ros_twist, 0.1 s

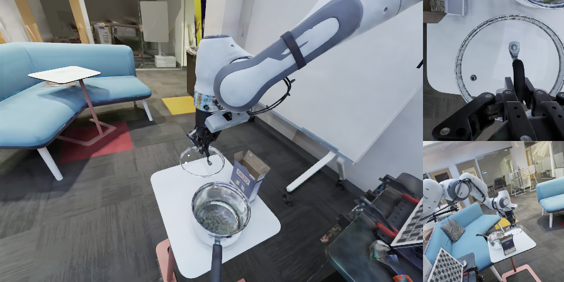R 615 378 165, 2 -2 -100, -10 99 -2, 13. Camera 222 643 537, 66 -49 -57, -53 -84 11

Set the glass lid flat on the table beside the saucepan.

twist: {linear: {x: 0.000, y: -0.002, z: -0.138}, angular: {x: -0.02, y: -0.01, z: -0.10}}
gripper: {position: 0.000}
